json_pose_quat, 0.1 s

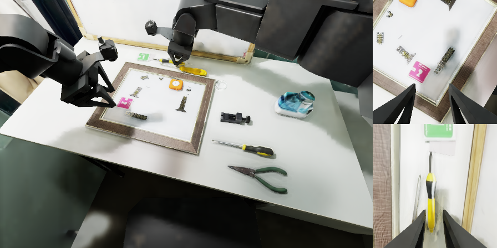R 679 53 17, 19 23 -96, 97 -19 15, 25. L 474 209 77, 11 -40 -91, -96 -27 0, 45. Base. Camera 216 25 393, 49 0 -87, -1 -100 0
{"right": {"position": [0.679, 0.053, 0.017], "rotation": [0.026, -0.756, -0.637, -0.147], "gripper": 0.025}, "left": {"position": [0.474, 0.209, 0.077], "rotation": [0.129, 0.779, -0.590, 0.171], "gripper": 0.045}, "base": [0.000, 0.000, 0.000]}

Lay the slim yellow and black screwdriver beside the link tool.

{"right": {"gripper": 0.000}, "left": {"rotation": [0.129, 0.778, -0.590, 0.172]}}
